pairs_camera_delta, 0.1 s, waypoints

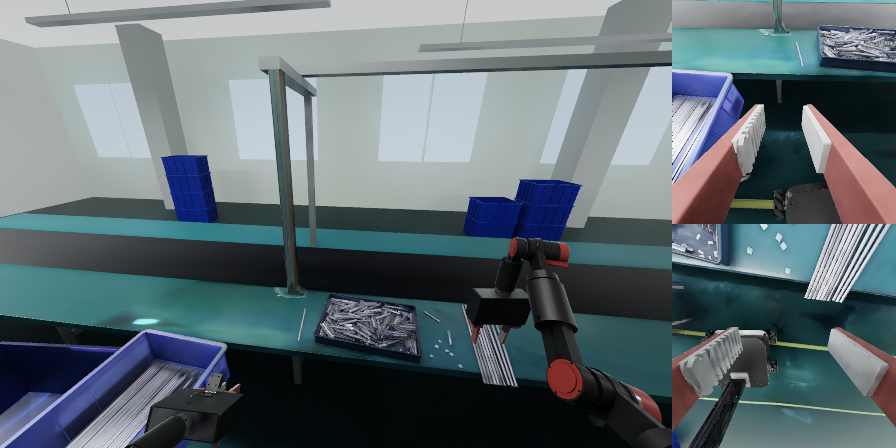R 441 331 663, -1 93 36, 100 1 0, 70. L -264 408 563, 9 29 95, 99 3 -10, 30. Base. Head 0 21. Camera 774, 0 -93 -36

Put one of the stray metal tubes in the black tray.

R: position x=+0 y=+0 z=+0 rotation rx=+0.0 ry=-0.2 rz=-0.1 | L: position x=+0 y=+0 z=+1 rotation rx=+0.5 ry=+0.1 rz=-0.2 grip=-1 | base forward=+16 left=-11 turn_left=+0.9
